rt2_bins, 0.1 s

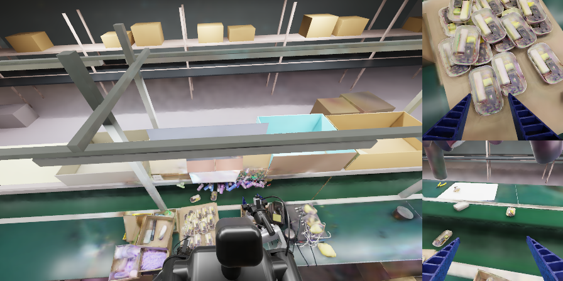R 441 -214 236, 95 16 -26, 17 -99 1, 103. L 200 223 38, 64 -16 -75, -24 -97 0, 60. Camera -73 49 1337, 70 -1 -71, -4 -100 -3

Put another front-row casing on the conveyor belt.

0 128 128 128 128 128 128 0 127 129 124 128 128 129 107
